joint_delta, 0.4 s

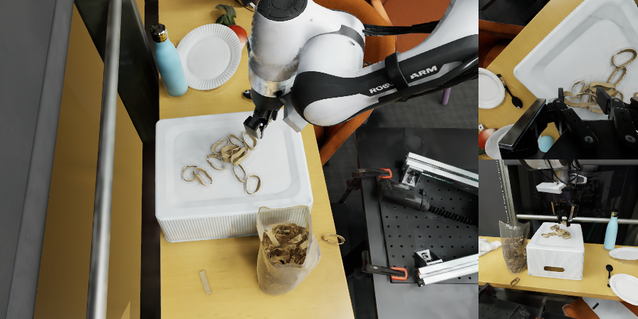R joints -15 17 5 -109 -3 128 23, 616 -118 251, 2 -2 -100, 51 86 -1, 52. Camera 640 332 985, 4 -44 -90, -100 -6 -1

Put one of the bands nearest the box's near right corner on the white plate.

R495506502523514468484459
